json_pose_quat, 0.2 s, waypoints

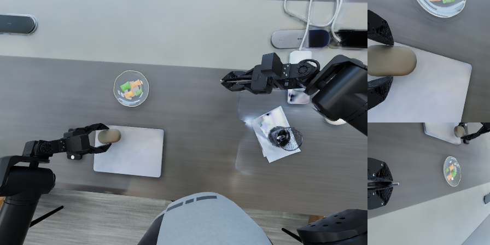R 376 -243 117, 34 68 -65, 86 -50 -7, 7. L 341 268 58, -9 -40 -91, -98 20 0, 58. Camera 290 -98 787, 0 7 -100, -35 -94 -6
{"right": {"position": [0.376, -0.243, 0.117], "rotation": [0.235, -0.793, -0.441, -0.348], "gripper": 0.007}, "left": {"position": [0.341, 0.268, 0.058], "rotation": [0.166, 0.617, -0.758, 0.132], "gripper": 0.058}}

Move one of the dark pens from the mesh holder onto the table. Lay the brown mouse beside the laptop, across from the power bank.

{"right": {"position": [0.385, -0.189, 0.102], "rotation": [0.196, -0.784, -0.509, -0.296], "gripper": 0.000}, "left": {"position": [0.316, 0.220, 0.057], "rotation": [0.187, 0.486, -0.847, 0.106], "gripper": 0.043}}
